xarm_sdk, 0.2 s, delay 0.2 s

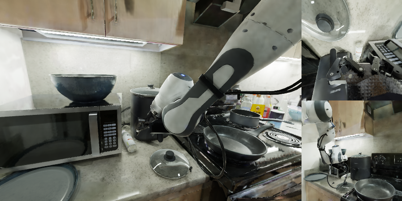R 659 237 83, 50 17 -85, 4 98 22, 76. Camera 158 442 386, 88 -41 -24, -41 -91 3
arm.set_servo_cartesian([658.6, 236.9, 83.3, 165.7, 28.8, 170.6])
arm.set_gripper_position(730)

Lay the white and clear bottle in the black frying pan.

arm.set_servo_cartesian([664.2, 237.9, 77.1, 166.3, 29.4, 170.7])
arm.set_gripper_position(725)
